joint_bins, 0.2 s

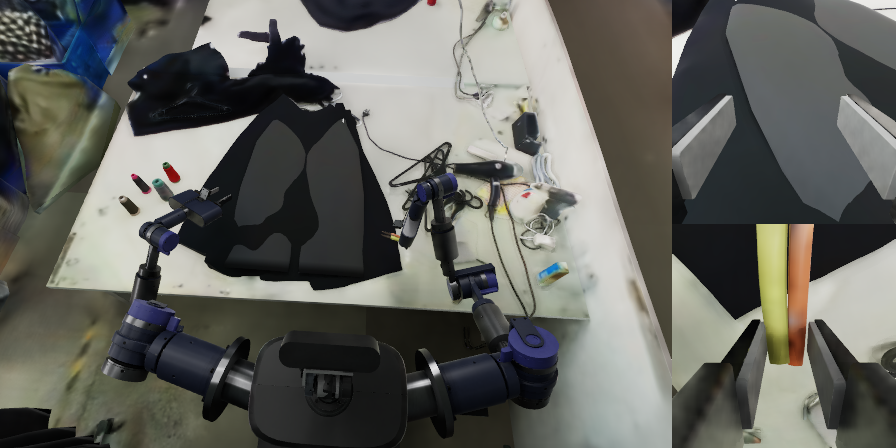R joints 144 -81 -97 -84 18 136 -46, 490 -235 132, -1 0 -100, 95 -31 -1, 22. L joints 77 69 -98 -114 -36 68 9, 594 441 198, 77 -43 -48, -49 -87 0, 57. Camera -99 -10 1327, 47 2 -88, 7 -100 1

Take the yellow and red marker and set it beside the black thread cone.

139 126 116 142 137 121 102 0 114 137 146 126 137 139 123 157
